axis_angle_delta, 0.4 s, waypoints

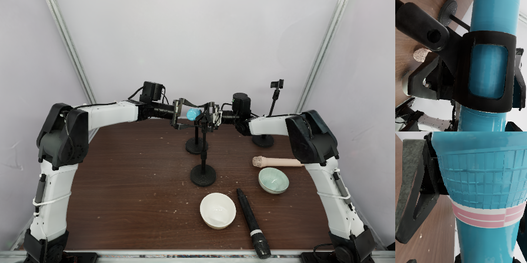R 485 4 197, 13 99 -5, 52 -2 85, 77. L 455 20 218, 13 -95 -29, 54 -18 82, 75. Camera -172 6 645, 78 0 -63, 0 -100 0

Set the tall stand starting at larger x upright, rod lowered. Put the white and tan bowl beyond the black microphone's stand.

right position: 0.2 -0.1 1.1; rotation: 0.54 -0.83 -0.12 3.3; gripper: 8.7
left position: 0.0 -0.4 1.3; rotation: -0.36 -0.85 -0.38 6.3; gripper: 8.8
